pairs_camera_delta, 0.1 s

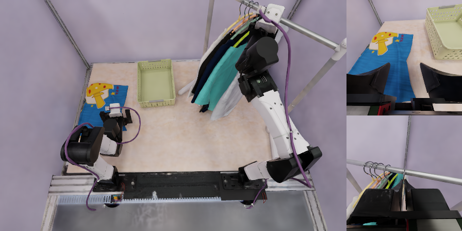R 317 -291 620, 52 -84 16, 83 44 -35, 6. L -294 -16 1015, -15 -78 61, 99 -10 12, 91. Camera 937, -3 -47 -88

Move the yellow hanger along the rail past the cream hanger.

R: position x=-4 y=-4 z=+0 rotation rx=+0.1 ry=+1.3 rz=+2.5 grip=-6 | L: position x=+0 y=+0 z=+0
